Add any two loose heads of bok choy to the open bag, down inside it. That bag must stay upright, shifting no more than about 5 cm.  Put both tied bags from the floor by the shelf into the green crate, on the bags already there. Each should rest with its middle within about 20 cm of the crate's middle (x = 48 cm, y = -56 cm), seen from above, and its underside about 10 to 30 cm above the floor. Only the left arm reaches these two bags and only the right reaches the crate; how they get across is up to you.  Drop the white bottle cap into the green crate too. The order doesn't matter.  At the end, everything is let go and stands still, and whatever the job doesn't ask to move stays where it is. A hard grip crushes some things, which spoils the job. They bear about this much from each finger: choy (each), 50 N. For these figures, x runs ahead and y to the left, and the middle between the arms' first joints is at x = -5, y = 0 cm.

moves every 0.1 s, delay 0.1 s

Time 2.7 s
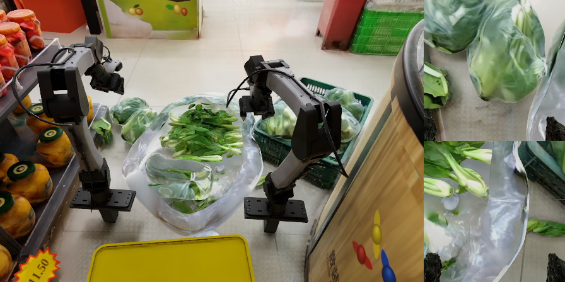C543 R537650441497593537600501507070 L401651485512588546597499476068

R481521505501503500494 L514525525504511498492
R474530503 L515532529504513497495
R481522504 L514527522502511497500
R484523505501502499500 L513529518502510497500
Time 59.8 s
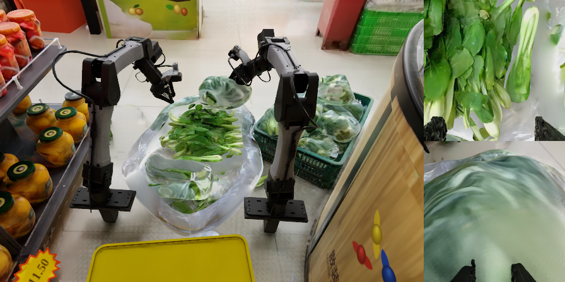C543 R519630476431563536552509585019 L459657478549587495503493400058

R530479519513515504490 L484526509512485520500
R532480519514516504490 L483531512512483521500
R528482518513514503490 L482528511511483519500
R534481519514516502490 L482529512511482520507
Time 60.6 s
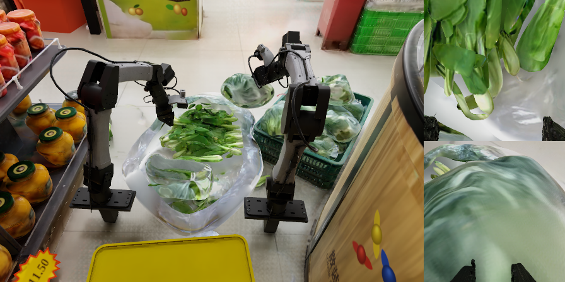C543 R539628474447562557578509562019 L456679473521598507520503402064

R535480522516515500490 L483529517511481518500
R538479522516516499490 L484538515509481519500
R540478522517516498490 L483547514507481521500
R540477522517516497490 L483551513506481522500
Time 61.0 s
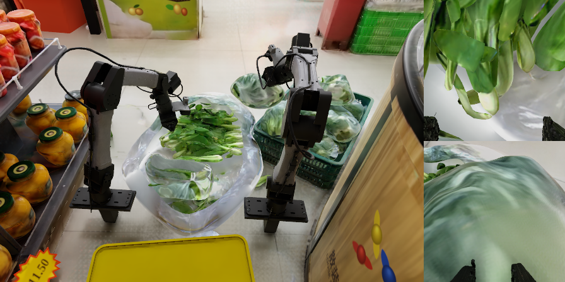C543 R549628473457562565587510548019 L456687474508599514530511405064

R545477522517519496490 L483536511506485518500
R549477522517521496490 L483519512507488513500
R542477523517517495490 L483505513507491509500
R545476523518517494490 L484503512506493508500
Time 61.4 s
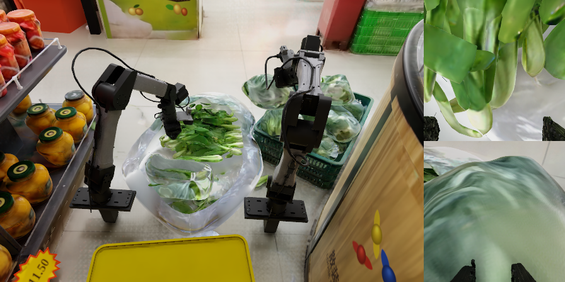C543 R562628471472563573596510528019 L456697475497599515538515409064

R549475524518518493490 L484503509505494508500
R547475523518516493490 L484504509505494509500
R552474523518518492490 L485504507504495508500
R555474522519520491490 L487504505503496507500
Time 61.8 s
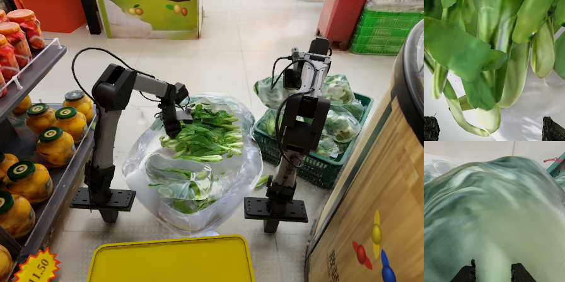C543 R572629470485563576599510512019 L454697476493598518540519410064

R550473522519518490490 L490504503501498505500
R553473521519519489490 L494503501501499503500
R557472521519520489490 L497501501
R553470521519518488490
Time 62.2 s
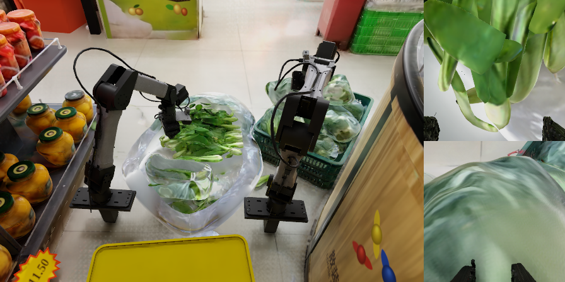C543 R582632470497563577599509496019 L452698477489598519541522411064

R557470520519521487490
R560471520518523486490
R553471521518519487490
R556478520518519486490
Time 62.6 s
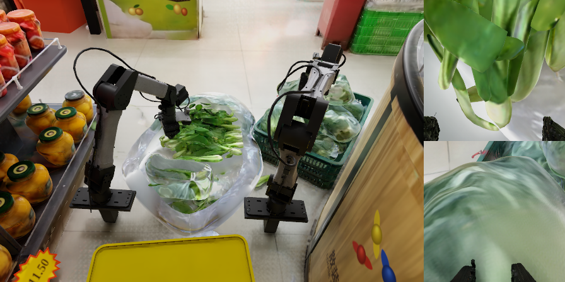C543 R592633468512563577597508478019 L452698477488597519541522411064

R558486521518520486490
R551497522517517486490
R544500523516514486490
R537496525516510486490
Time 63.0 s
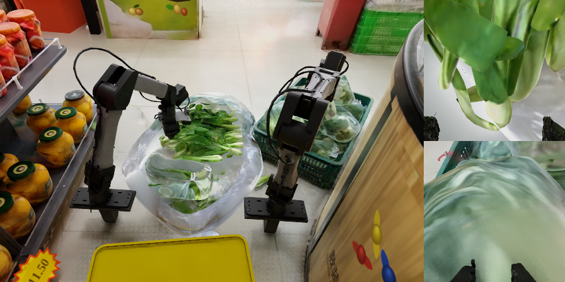C543 R601641467525563573593506463019 L452698477488597519541522412064

R533490527517508486490
R530489524515507487490
R527491522513506488490
R525494520512505488490
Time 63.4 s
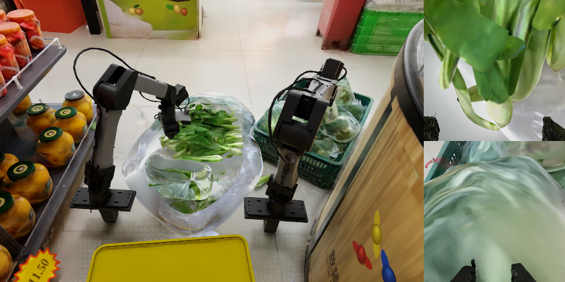C543 R603642469529558576592506461019 L452698477488597519541522412064

R524496519511505488490
R523498518509505489490
R522500516508504490490
R521502515507504490490
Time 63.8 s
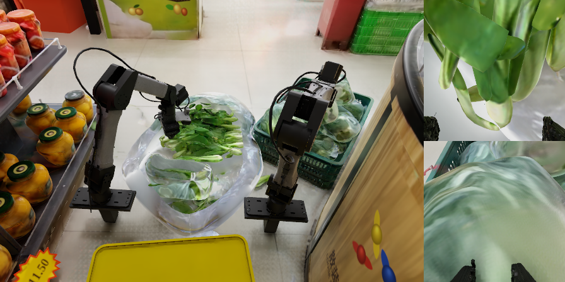C543 R604643470530555578592506460019 L452698477488597519541522412064

R521505515507504490490
R520504514506504491490
R520504513505504491490
R519503512504504492490
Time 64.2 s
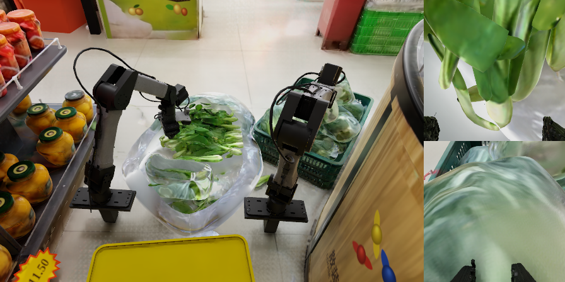C543 R604644471531553579592506460019 L452698477488597519541522412064

R519503512504504492490
R519503512504504492490
R519503512504504491490
R518502512504503492490
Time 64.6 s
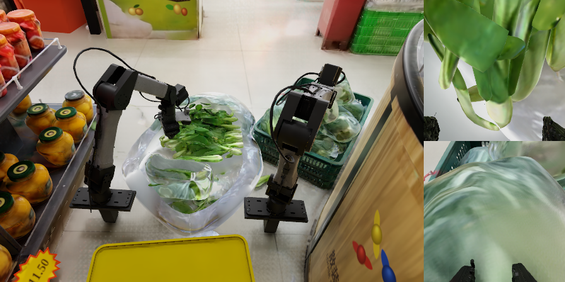C543 R605644471531552580591506460020 L452698477488597519541522412064

R515501509503503493490
R511500505502503494490
R508500502501502495490
R506499500500502496490
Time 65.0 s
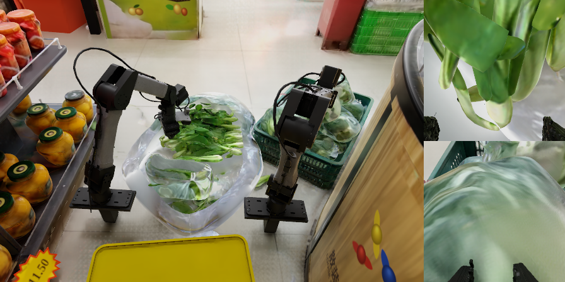C543 R608644474535548581591504459021 L452698477488597519541522412064

R504499500499501497490
R503499499
R502499499
R502499499
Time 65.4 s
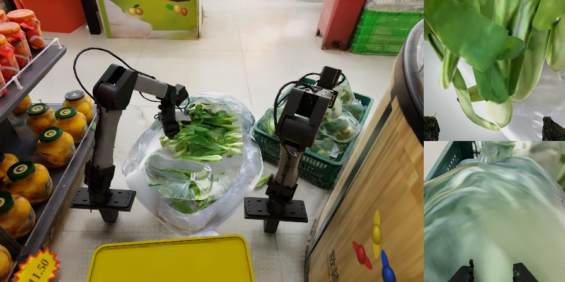C543 R608645474536547580591503458021 L452698477488597519541522412064

hold
hold
hold
L502501502499502502500
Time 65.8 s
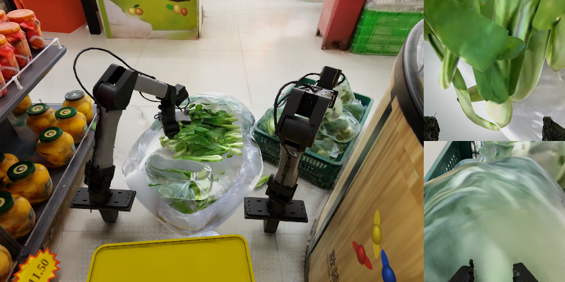C543 R609645474536547580591501458021 L452698477488597519541522412064

L503503504498503503500
L504505506497504504500
L502510502495505506500
L499512497493506508500
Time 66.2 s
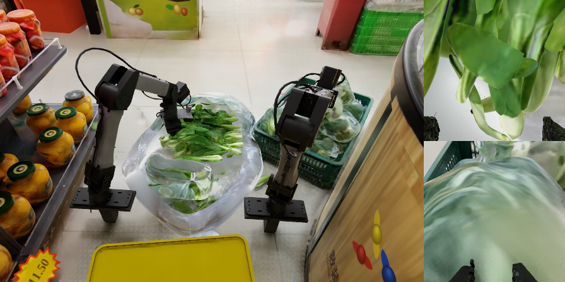C543 R609645474537547580591501458020 L455697482490597522539524411064

L497511494493505508500
L495511494493505508500
L493511495494505508500
L493512496494505508500
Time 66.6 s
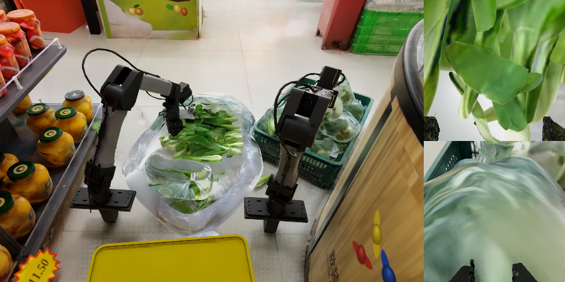C543 R609645474537547580591501458020 L455699483488597519536522409064

L492513496494505509500
L492512495494505508500
L491512494495504507500
L490512493495503507500
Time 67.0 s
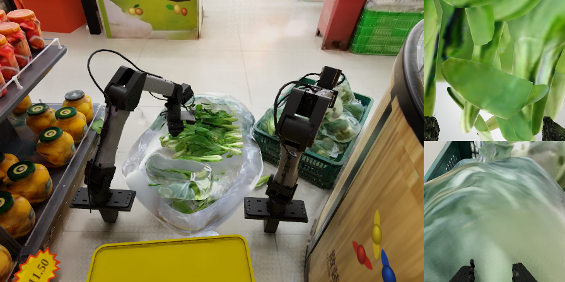C543 R609645474537547580591501458020 L456702484486598517531521407064

L490514494496502506500
L489515495496501506500
L489515495497501505500
L490515495497500505500
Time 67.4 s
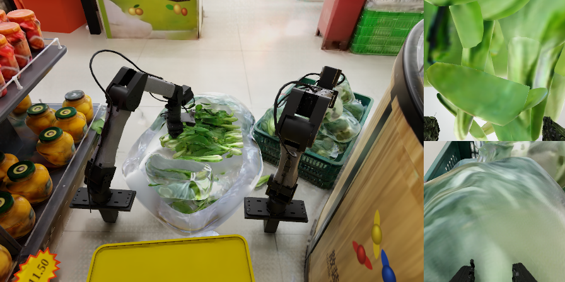C543 R609644474537547580591501458020 L455704484485598516530520407064

L490517495498500504500
L491518493497500505500
L491519492498501505496
L491521491498501505500
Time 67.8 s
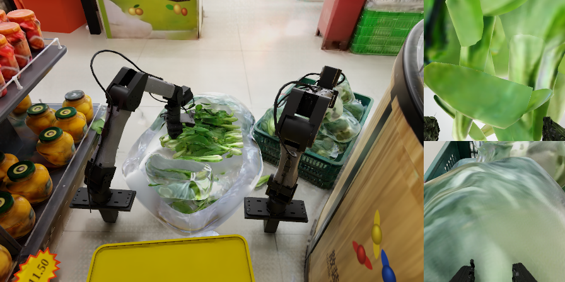C543 R609644474537547580591501458020 L455704484485598515530519407064

L491521491498501504500
L491519492498500504500
L492516493497500504500
L491515492497500505500
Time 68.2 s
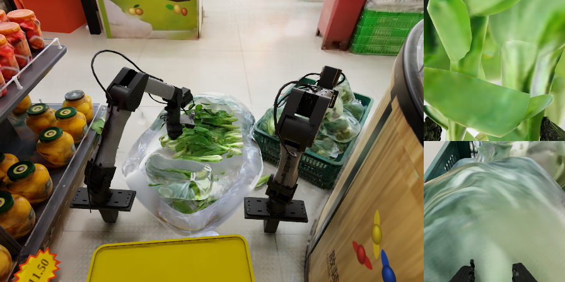C543 R609644474537547580591501458020 L455706483485598516530520407062

L491515492497500505500
L491514492497500505500
L492513492497500504500
L493511492497500504500
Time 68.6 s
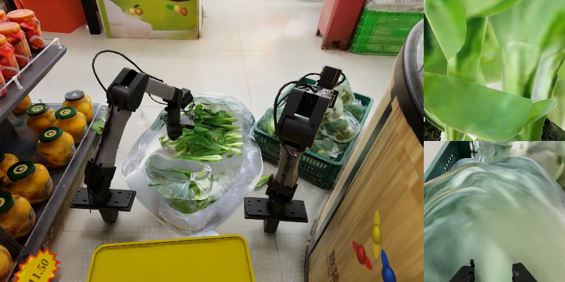C543 R609644474537547580591501458020 L454707484484597516530520407062

L494509493497500503500
L500500500500500500500
L500500500
hold
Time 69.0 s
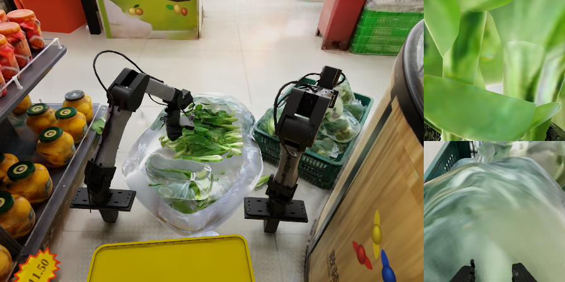C543 R609644474537547580591501458020 L454708484483597516529521407062

hold
R499499500500500500506 L501501498495500498495
R499499499 L502502496490500497495
R499499499500500500531 L502502496490500497495
R499499499500500500531 L502502496492500497500
R496500500501500502518 L502502496495500497500
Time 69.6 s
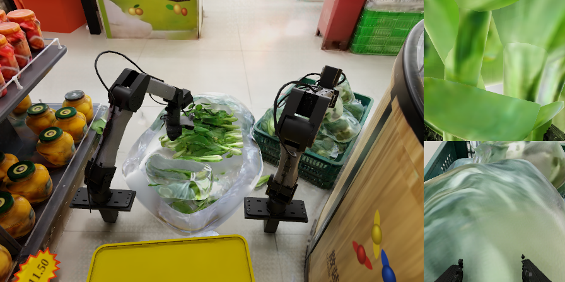C543 R610643473539547579590497457050 L453708484482598513529518406058

R494504500501499504500 L502502496495500497500
R494504500501499504500 L502502496495500497500
R494504500501499504500 L502501496495500497500
R494504500501500503508 L502501496495500497495
R494504500501499503508 L502501496495500497506
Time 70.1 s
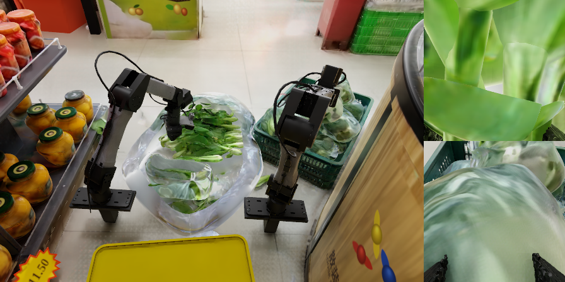C543 R611643473539547579590498456054 L453708484483598512529517406057

R495504500500499502505 L502502496495500497500
R497504499 L502502496495500497500
R496504499 L503502495495500498500
R497504499 L503501496496500498500
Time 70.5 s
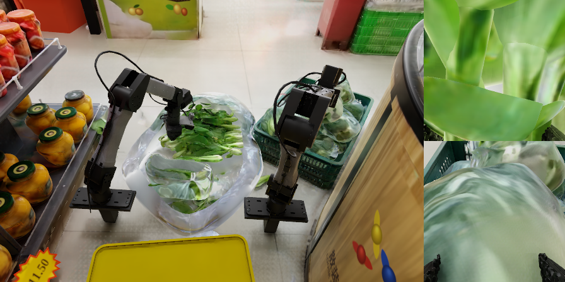C543 R610643473539547579590499456058 L453708484483598512529517406057

R494490492 L503496493496500498500
R491476485 L504490491496500498500
R487465479 L505484489496500498500
R490471484 L505484489496500498500
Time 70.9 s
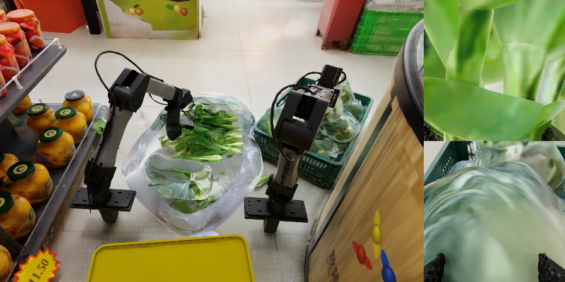C543 R607639470538546580590500457058 L453708484483598512529517406057

R482478487495495501500 L506472482496500498500
R472488488490491502500 L507460476496500498500
R462500490486486503500 L507447471495500497500
R455504493484482501500 L509435470496501496500
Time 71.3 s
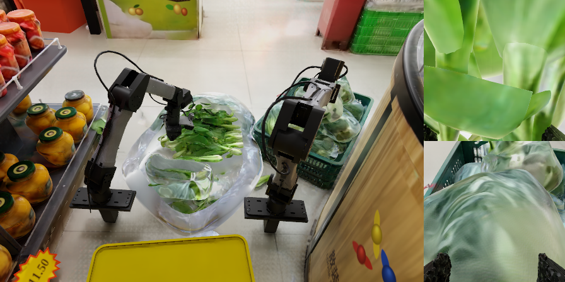C543 R603633466535548580592500460058 L453707481481598510529515405057

R463507495486484501500 L510437479499501494500
R466511496486485501500 L509434483499501493500
R466510496487485500500 L508433485499502492500
R465508497487484500500 L509431486499503492500
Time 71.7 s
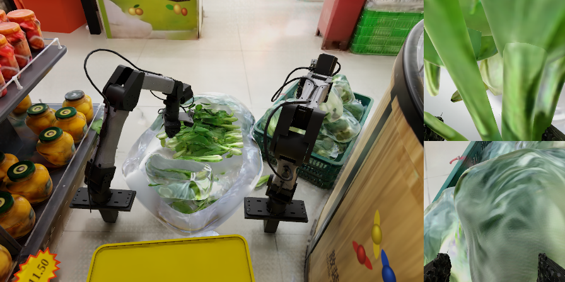C543 R592636465522558578597498474058 L453696475481598506527511404057

R464508497487483500500 L511426484499505491500
R465508497487483500500 L511423481499506490500
R466510497487484500500 L510427477499507491500
R464514497485483500500 L509434466498508491500
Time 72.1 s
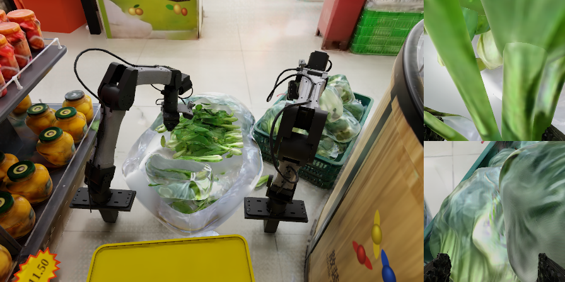C543 R580637464509566575600497491058 L454682473485599504524507403057

R463518497484483501500 L509440457498509492500
R468517497485484501500 L509449458498508493500
R468519496484484501500 L507460452497507494500
R466519495484483500500 L504471447497507494500
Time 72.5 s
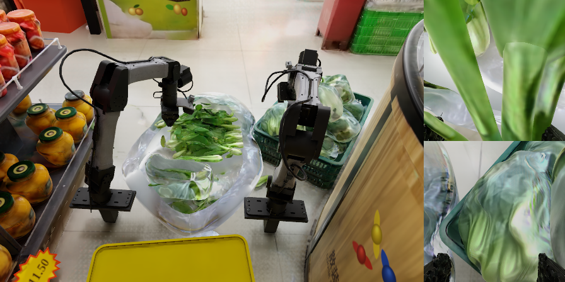C543 R571641464499573568600498504058 L456673465488599504518506402057

R469517496486484500500 L503476452497505495500
R469520495485484499500 L505476452498505494500
R470522494485483498500 L508475453499504493500
R472520495486484497500 L506478456499503493500
